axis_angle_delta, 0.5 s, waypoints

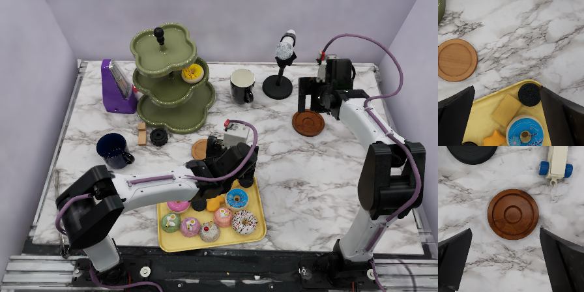R 477 -275 134, 71 4 -70, 6 -100 0, 86. L 291 -23 114, 81 -22 -54, -25 -97 3, 83. Camera -165 16 955, 51 0 -86, 1 -100 0

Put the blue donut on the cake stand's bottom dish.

right position: 0.0 0.0 0.0; rotation: 0.29 -0.82 0.49 0.1
left position: -6.1 -0.8 -3.1; rotation: 0.31 0.44 -0.84 13.7; gripper: 8.4
